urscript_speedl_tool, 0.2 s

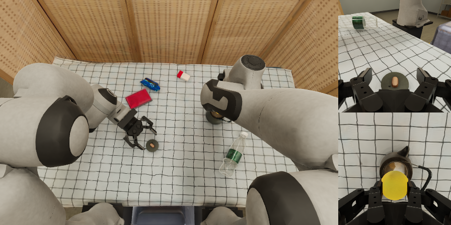R 245 759 333, -1 100 0, 100 1 -3, 37. L -79 815 193, 71 43 -55, -60 -2 -80, 78. Camera 874, 1 93 38, 100 -1 0

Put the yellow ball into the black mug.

speedl(in_tool([0.001, 0.000, 0.019, 0.00, 0.00, 0.00]), a=5) # right
rq_move(254) # right
speedl(in_tool([-0.014, 0.013, -0.001, -0.08, 0.00, 0.03]), a=5) # left
rq_move(22) # left
